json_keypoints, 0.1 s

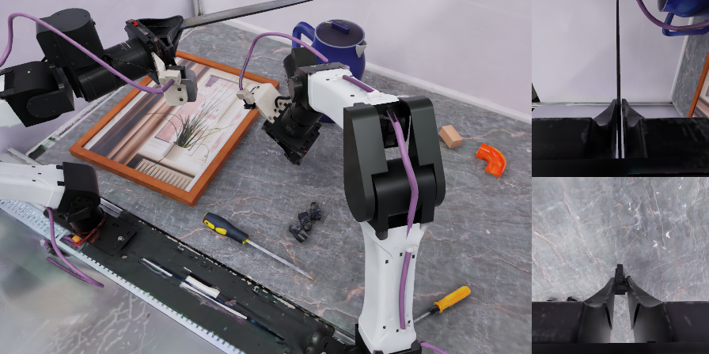R 324 8 67, 12 39 -91, 99 -5 11, 16. L 262 207 341, 94 -35 1, 1 -1 -100, 5. Camera -205 -227 716, 54 31 -78, 50 -87 0
{"right": {"points": [308.9, -38.1, 176.5, 305.8, 9.4, 64.8, 341.5, 7.4, 68.8]}, "left": {"points": [149.6, 249.1, 339.8, 262.0, 206.6, 328.6, 261.8, 207.0, 353.8]}}

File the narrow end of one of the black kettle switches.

{"right": {"points": [293.5, -38.4, 169.8, 282.8, 1.7, 56.7, 302.8, 1.6, 56.6]}, "left": {"points": [149.8, 249.0, 338.2, 262.1, 206.7, 328.3, 262.1, 206.8, 348.3]}}
